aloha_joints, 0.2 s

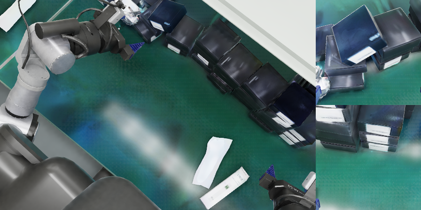R joints -6 -51 -9 -135 -48 81 -69, 402 -291 220, 66 15 -73, 19 -98 -3, 103. L joints -2 30 24 -127 47 73 101, 438 328 226, 80 -19 -57, -24 -97 -1, 103. Camera 191 6 1026, 15 13 -98, 66 -75 0
[-0.040, 0.520, 0.422, -2.216, 0.818, 1.282, 1.756, 1.00, -0.107, -0.882, -0.153, -2.355, -0.834, 1.410, -1.198, 1.00]

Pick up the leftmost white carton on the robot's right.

[-0.040, 0.520, 0.422, -2.216, 0.818, 1.282, 1.756, 1.00, -0.343, -0.906, 0.006, -2.434, -0.877, 1.737, -0.953, 1.00]
